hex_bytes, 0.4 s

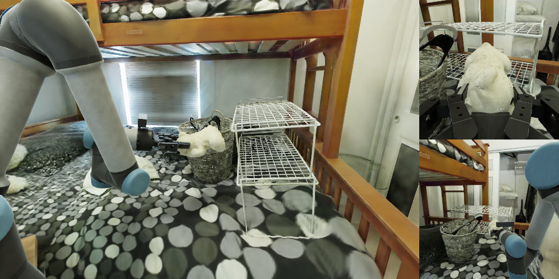R -91 226 700, 95 17 26, 27 0 -96, 57. Camera 502, 0 30 96, 100 2 0

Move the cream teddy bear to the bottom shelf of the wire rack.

7B9804D7C8017E9804CD0
